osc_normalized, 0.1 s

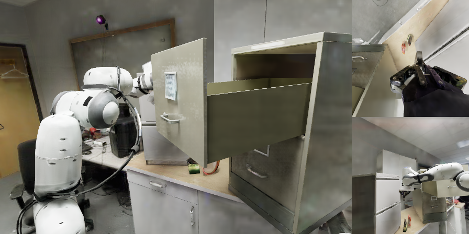R 717 29 428, 44 -20 -88, 54 84 7, 15. Camera -175 -548 681, 81 53 -25, 54 -84 -5

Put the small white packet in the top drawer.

[-0.053, -0.095, 0.140, -0.002, -0.009, -0.010, 1.00]
